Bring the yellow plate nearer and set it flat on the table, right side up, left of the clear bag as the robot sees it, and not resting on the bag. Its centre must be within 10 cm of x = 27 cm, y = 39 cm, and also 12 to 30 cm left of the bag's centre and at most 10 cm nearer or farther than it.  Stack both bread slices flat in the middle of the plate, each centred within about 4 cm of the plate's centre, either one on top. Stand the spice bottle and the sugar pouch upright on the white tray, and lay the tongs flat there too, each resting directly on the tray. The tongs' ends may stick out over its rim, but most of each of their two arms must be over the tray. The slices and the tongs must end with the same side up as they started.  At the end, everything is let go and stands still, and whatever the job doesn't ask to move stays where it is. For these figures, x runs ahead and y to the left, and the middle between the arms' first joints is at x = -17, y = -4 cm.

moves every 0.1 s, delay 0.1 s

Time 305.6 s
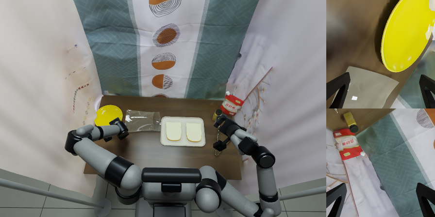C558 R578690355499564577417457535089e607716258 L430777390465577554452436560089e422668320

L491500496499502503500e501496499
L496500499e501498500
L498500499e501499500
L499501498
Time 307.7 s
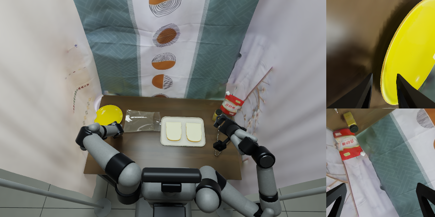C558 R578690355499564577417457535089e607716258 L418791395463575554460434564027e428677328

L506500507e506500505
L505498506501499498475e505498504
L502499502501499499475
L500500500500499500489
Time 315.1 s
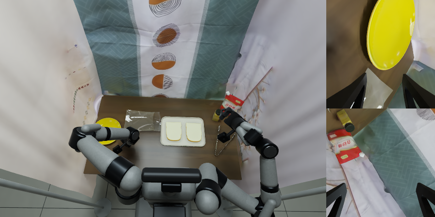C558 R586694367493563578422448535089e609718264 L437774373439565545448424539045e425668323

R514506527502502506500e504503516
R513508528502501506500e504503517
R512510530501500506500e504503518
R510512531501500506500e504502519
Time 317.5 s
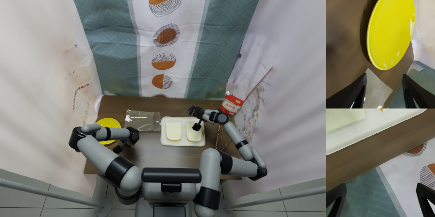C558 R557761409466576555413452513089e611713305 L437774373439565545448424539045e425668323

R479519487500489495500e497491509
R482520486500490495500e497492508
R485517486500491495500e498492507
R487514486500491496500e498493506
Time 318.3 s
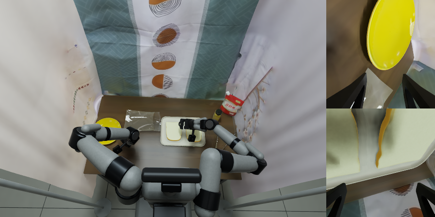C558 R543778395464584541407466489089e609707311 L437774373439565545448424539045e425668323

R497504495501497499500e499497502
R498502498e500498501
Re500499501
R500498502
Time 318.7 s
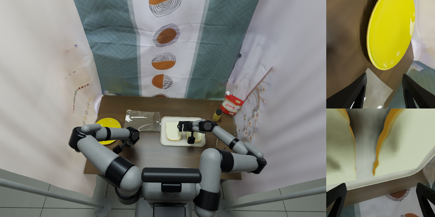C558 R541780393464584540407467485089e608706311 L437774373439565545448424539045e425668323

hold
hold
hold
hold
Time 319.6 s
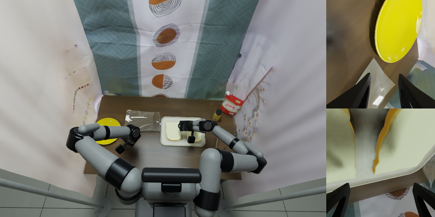C558 R541780394464584541407467484080e608706312 L442770371444572542440431539035e425665321

R501501500500500500485 L542460519503494479483
R500501499500500500490 L542464518502495480489
R500501499500500500485 L544473519503495480489
R499500499500500500490 L545481519503495479495
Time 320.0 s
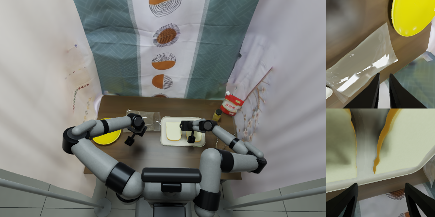C558 R542780394464584541407468484057e608706312 L461753379465585540418452531010e425657317

R499500500500500500485 L545493518503495479492
R500500500500500500491 L545502518503495479500
R500500500500500500486 L546515517502496479500
R500500500500500500490 L548522517502496478500
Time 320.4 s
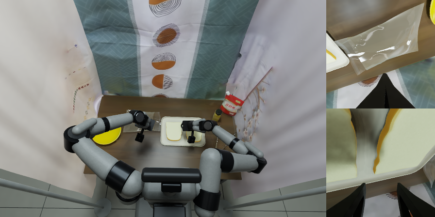C558 R542780394464584541407468484040e608706312 L475751383484590540407473524000e425659319

R500500500500500500485 L546530518502495479500
R500500500500500500490 L545534519502495479500
R500500500500500500485 L546537519502496479500
R500500500500500500490 L545538519503496479500
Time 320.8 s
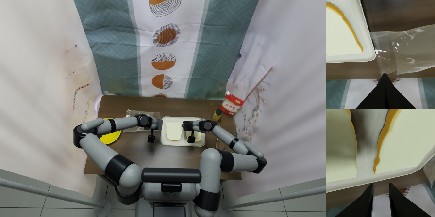C558 R542780394464584541407468484017e608706312 L495766388510591540401504516000e427673328

R500500500500500500486 L535536515502497485500
R500500500500499500491 L524533510502498490500
L514514510502499494500
L507500508502499497500
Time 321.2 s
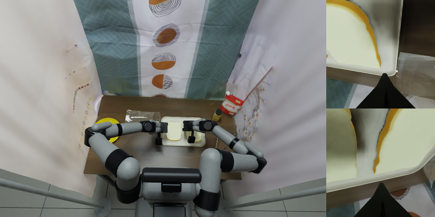C558 R542780394464584541407468484000e608706312 L506782391523588541403520512000e430687333

L505492510503499498500
L504492510502500498500
L503492510
L504492510503500498500
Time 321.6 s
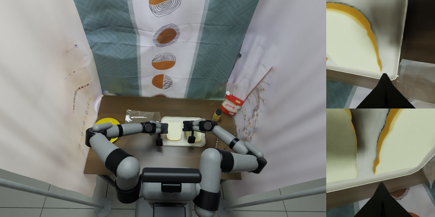C558 R542780393464584540407468484000e608706312 L506783390524588541403521511000e431689334

L503495507
L501498503
L500499503
L500499502
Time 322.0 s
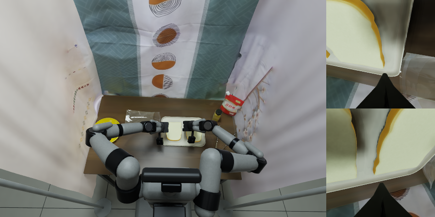C558 R542780393464584540407468484000e608706312 L507781392525587542403522512000e431689334

hold
hold
hold
R501510497 L501509499
R502519494500501500500 L502518498
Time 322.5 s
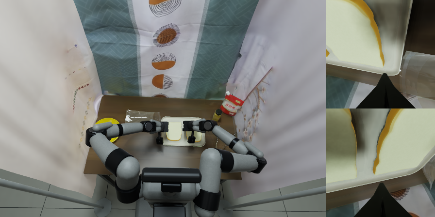C558 R542780394464584541407468483000e608706312 L507781393525587543403522512000e431689334

R501524491 L502525496
R499526489499502500500 L503526494499501500500
R497520492 L504522495
R496515495 L504519496
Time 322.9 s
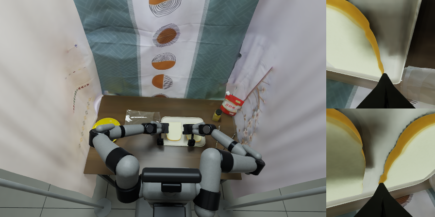C558 R543787391465584541406469484000e608709310 L508787394526586544403523513000e433694335

R494513498 L506516496
R492512499 L507515495
R488508498 L510510495
R486504498 L512506495
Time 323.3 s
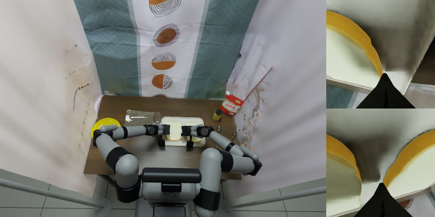C558 R540792391465584541406468484000e606713311 L511793394526586544404523513000e435698336

R491502499 L508503496
R493501498 L505503496
R494501497 L504503496
R494501497 L504503495
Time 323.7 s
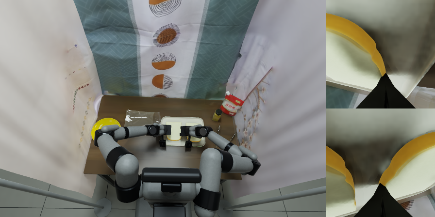C558 R539793391466585541406470485000e605714311 L512794394525586544403522513000e437699337

R495491498 L504493495
R495482498 L504484495
R495475498 L502478496
R497473500 L503475497
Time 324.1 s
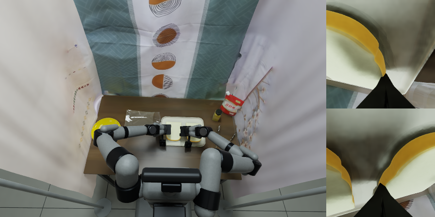C558 R538792390466585541406469486000e606713311 L511792394524587544403521512000e436698337

R497482501 L503485497
R497491501 L504494497
R497496500 L504498497
R497496499 L504498497
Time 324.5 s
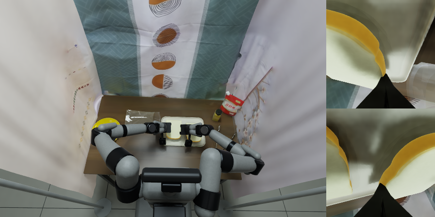C558 R538786390466585541406469486000e607710311 L511786394524586545403521512000e435694336

R497496499 L504498497
R498496500 L504498497
R498496501 L504498497
R498497501 L504498498
R498497501 L504498498
R498497501 L504498498
R489479509500499502500 L495480506499500500500
R479461517 L486462513499499500500
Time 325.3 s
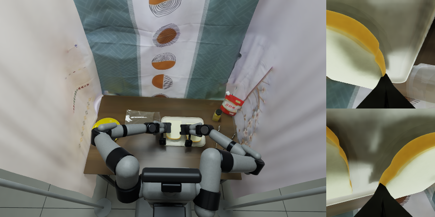C558 R538785390466585540406469486000e607709311 L511786393524587543403521511000e434692336

R471449524502499502500 L479449522502498501500
R468449524503498503500 L476451521502497501500
R460461516501498503500 L469463512501497502500
R454469513501498503500 L462470509501496502500
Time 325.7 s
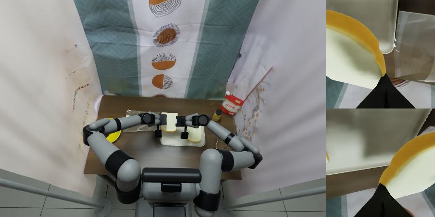C558 R528769398465584540406468486000e604706318 L501769401520587545402519508000e430681333

R452477508501497504500 L460480504500496502500
R454485504500498504500 L462486501500496501500
R452492502500498503500 L461491497500496501500
R447495500500498503500 L456494495500496502500
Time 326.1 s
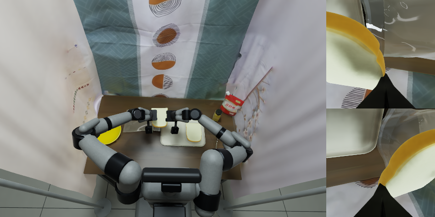C558 R512761401461583540408465483000e596709326 L484761403514587547401515501000e424673326

R443496499500497504500 L452498492499495502500
R441496498500497504500 L450503489499496503500
R440496499500498504500 L449504489499496503500
R439495499501498505500 L448504489498495503500
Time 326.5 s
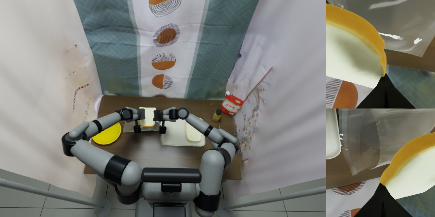C558 R491761401458582538409462481000e584715333 L464759403506587548401511493000e419668318

R438494498501497505500 L447504490498495503500
R438495497500497505500 L448505489498495503500
R438495497500497504500 L448506489498495503500
R439494497500497504500 L448506488498495503500
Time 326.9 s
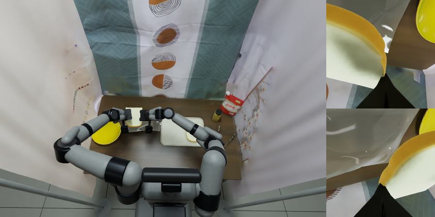C558 R469761402453580537412458478000e568719339 L442758401498587548401506485000e416665311

R441496496500497505500 L451508487498495502500
R444497495500497505500 L454510486498496502500
R449501493500498505500 L459514485498496502500
R452504491500498504500 L462519483497496502500
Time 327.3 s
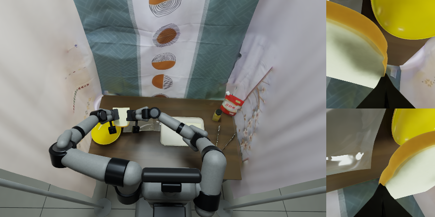C558 R449762401450579535414456476000e551719342 L421758400490587549403501478000e414664307

R452514487499498505500 L461529478497496502500
R450521484499497505500 L460536475497496502500
R456530479499497504500 L467546470497496501500
R464533477500498504500 L474550470497497501500
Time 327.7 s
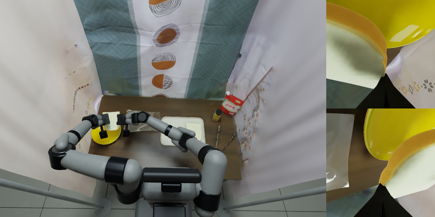C558 R434769398447578534415453474000e538719341 L407765395484587547404498473000e413666306

R472533479500499504500 L482549472497499500500
R477532482499499503500 L487546475497499500500
R484523489 L495536483
R489515493 L500528488
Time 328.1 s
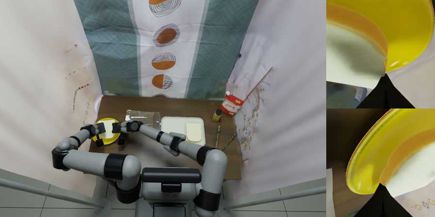C558 R424785391444577532417451473000e526721337 L396782387480587545406496467000e411674307

R492511497 L503523493
R494510499 L505522494
R496505499 L507515496
R498502498 L509508497499502498500
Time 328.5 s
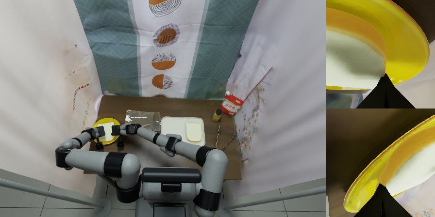C558 R422790390444576532418451471000e521720336 L394789385479587544406494467000e412678309

R507502501 L500505496499503498500
R517502504 L491505493499503498500
R515504504 L491505493
R512508505 L495503495
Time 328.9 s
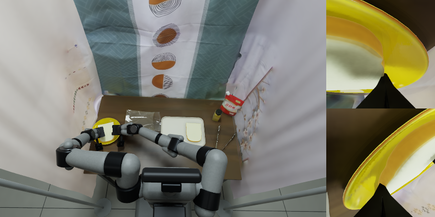C558 R423788390440574531420447472000e524721336 L394790384483588545405497469000e412679310

R509509503 L495501497
R508508503 L495501497
R508508503 L495501497
R508507503 L495501497
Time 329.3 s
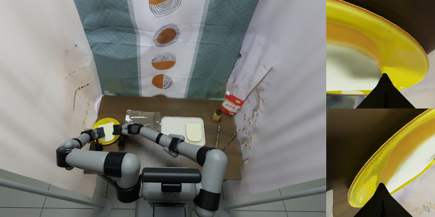C558 R423789390441574532420447472000e525722336 L394791384483588545405497470000e412679310

R506505502 L496501497
R504504502 L498501497
R503503501 L498501498
L498501498
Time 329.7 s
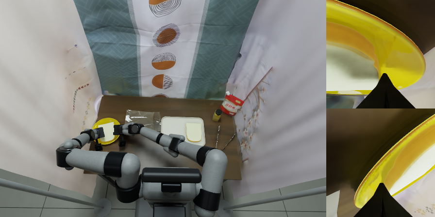C558 R425790390442575532419448472000e525722336 L394791384483588545405497470000e412679310

L499501498
hold
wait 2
R501493501 L499494499
R502487501 L497487499
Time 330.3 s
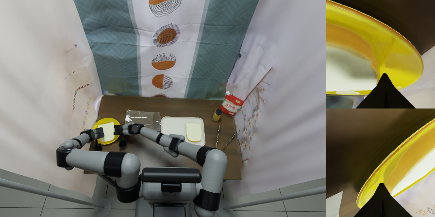C558 R425790390442575532418449473000e526722336 L393791384483588545405496470000e412678309

R504474501 L500473500
R507465500 L503462500
R529471507501501499500 L524469507501501499500
R550484512501502498500 L542480513501503499500
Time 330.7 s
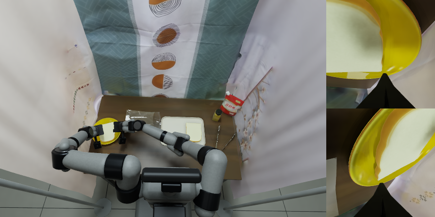C558 R426780391442575532419449473000e532723337 L395782384484588545404497471000e411673306

R566500516500503496500 L556490514500505497500
R568504518499503495500 L561495515499505497500
R564498515500503497500 L560496514499505497500
R562495512501503498500 L561497512499506497500
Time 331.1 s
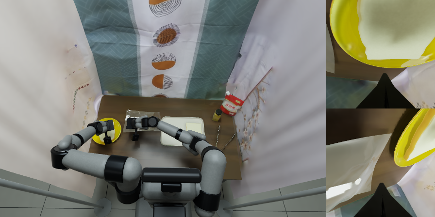C558 R451775396446577534416452474000e555724338 L416775391489587547403500476000e413670307

R561497506500503497500 L561498508499506497500
R565501506500503496500 L562499506500505497500
R565501503500503497500 L562500503500505497500
R563500502500503498500 L562501502499505497500
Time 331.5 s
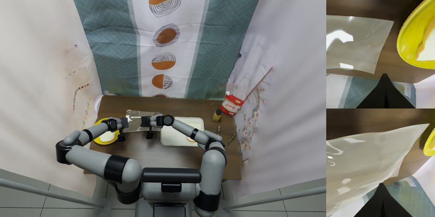C558 R475774398450579537413456477000e574721335 L440774395497588547401505485000e415671313

R562500500500502499500 L561502500499505497500
R562500498500502498500 L562501501500505497500
R562501497499502498500 L562501499499505497500
R561500496499502498500 L563501499499506497500
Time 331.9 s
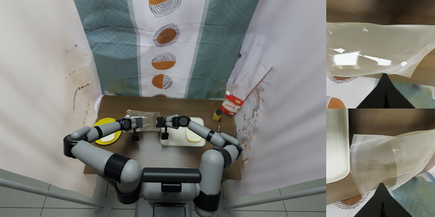C558 R500774397454580538411459479000e591714328 L464774396503588547401508492000e419674320

R561500496500503498500 L564502498500506496500
R561500494 L565500499500505496500
R561501494500502499500 L565499500500504496500
R562503494500503498500 L566497501501505496500
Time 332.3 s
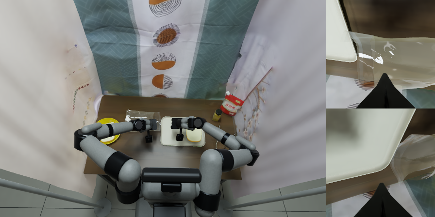C558 R521774395457581539410461481000e602706320 L485776394510588546401511499000e424679327

R561504492499502498500 L565498499500505496500
R561504491499502498500 L564499500500505496500
R562504492500502498500 L562499501500504496500
R561504492500503498500 L561499501500504497500
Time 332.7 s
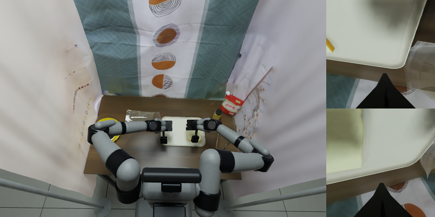C558 R549774392461582541408464484000e611694310 L514776392519588544402517509000e435687337

R561505492499503498500 L564500500500504497500
R563506492499503498500 L565500500500505496500
R547513494 L548509499499504497500
R529522495499501499500 L531516501
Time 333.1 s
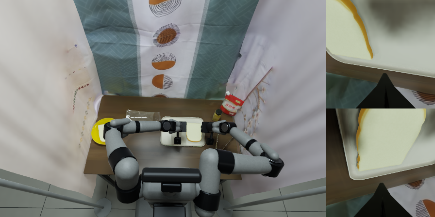C558 R573775389465584541406468487000e614688304 L538778391526587542404522515000e448695343

R508517497 L514512501
R497506499 L505503502
R496499502 L501498503
R497498503 L500497504
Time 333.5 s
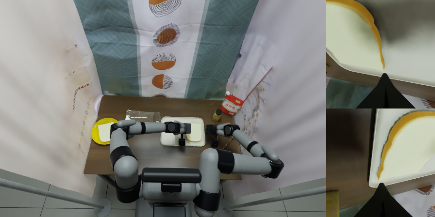C558 R579781387467586540406469489000e615689303 L543782391527587541404522516000e453699344

R497498503 L501497504
R497499503 L501497503
R498500502 L501497503
R498500500 L501497502
L501498502
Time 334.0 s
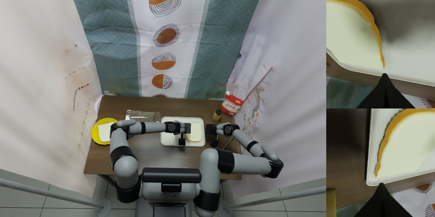C558 R578780388466585541406468488000e614689303 L543782391527587541404522515000e453699344

hold
hold
hold
hold
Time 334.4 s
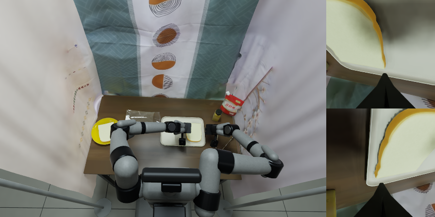C558 R578780388466585541406468488000e614690303 L543782391527587542404522515000e454700344

hold
R500510500 L499509500
R500519501 L500518500
R499524500 L501524497500501499500
R496523500 L504525493
R495518502 L505521492
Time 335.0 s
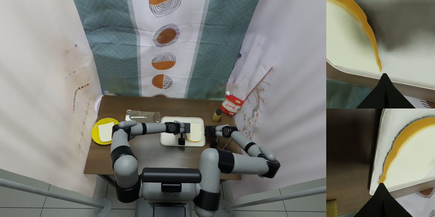C558 R578787388466585541406468488000e614694305 L543786394526586543404522515000e455702344

R495514502 L505520490
R494511502 L508518490
R493510502 L508517490
R490506502 L511512490
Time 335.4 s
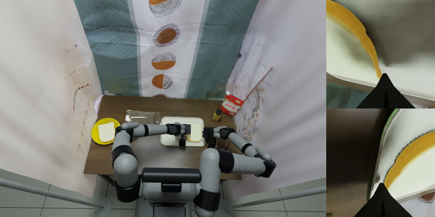C558 R576792388466585541406468488000e613698306 L544791394526586544404522515000e457706344

R487502501 L515508490
R492500501 L510506491
R494499501 L506505491
R494499501 L504505490
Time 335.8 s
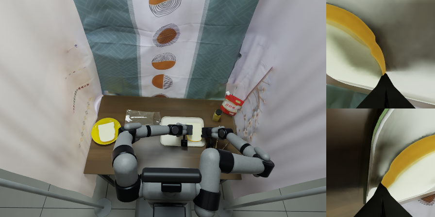C558 R574794389467585541406469488000e612700306 L548793394527586544404522515000e460707344

R494499500 L504505490
R494490500 L504496491
R494480501 L504487491
R496476499 L503481492
R498474501 L505477493
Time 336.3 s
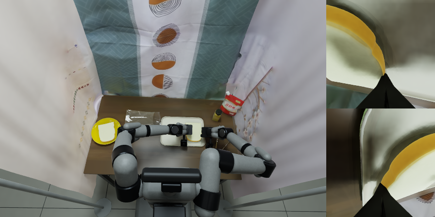C558 R573791388467585541406468489000e613698306 L547791394525587544403521514000e460706344

R498484500 L504486493
R497494499 L504494495
R496500498 L504498496
R496500498 L504498496
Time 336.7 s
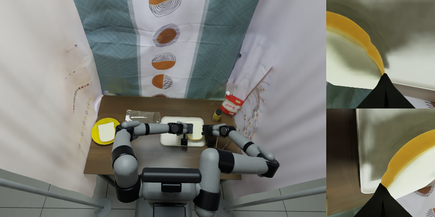C558 R574785389467584542406469489000e614694305 L547786393525586544403520515000e458703345

R497499499 L504498496
R497499500 L504498496
R497499500 L504498497
R498499501 L504498497
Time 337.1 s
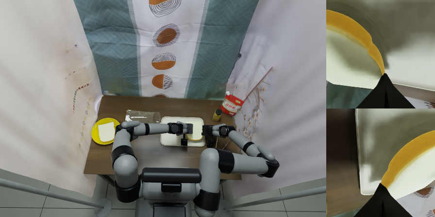C558 R573785389467585541406469489000e614694305 L546786393525587543403520515000e458703345

R498499501 L504498498
R478487505 L485486502500499500500
R458476510501499502500 L464475506500497501500
R443467515502497504500 L450469513501496503500
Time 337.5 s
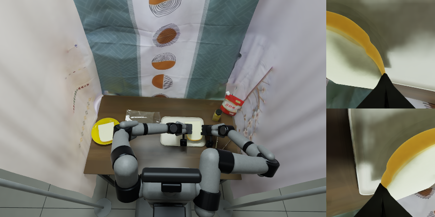C558 R570783389468585541405470490000e613694306 L543784392525587542403521514000e454701344

R442467515501497505500 L450469514501495502500
R443471512501497504500 L451471511501496502500
R442472512501497504500 L451472509501496502500
R440477509501497504500 L448477507501495502500
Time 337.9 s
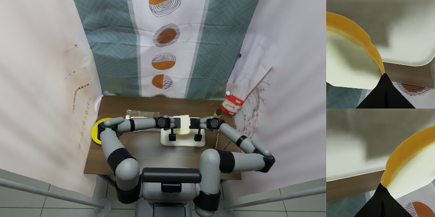C558 R549772395464584541407466487000e610695311 L522773396518588545402517507000e440689340

R439481507501497503500 L448480505501495502500
R437488502500497504500 L445487501500496502500
R435491500500497504500 L444493498500496502500
R442495498500497504500 L451499494499497502500
